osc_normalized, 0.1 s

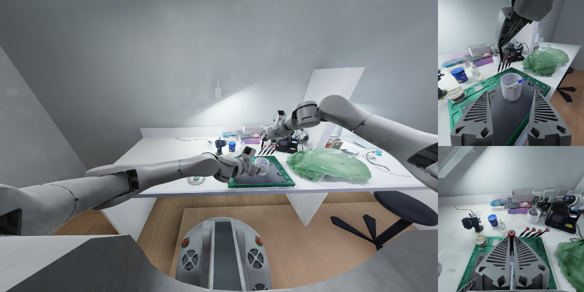R 449 -266 229, 73 10 -67, 7 -100 -7, 7. L 317 -196 127, 64 -58 -50, -67 -74 0, 117. Base. Camera -236 28 577, 87 -1 -50, -2 -100 0

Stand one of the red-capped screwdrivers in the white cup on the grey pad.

[-0.079, 0.001, 0.019, -0.030, 0.025, 0.048, 1.00, 0.000, 0.000, 0.000, 0.000, 0.000, 0.000, -0.97, 0.000, 0.000, 0.000]
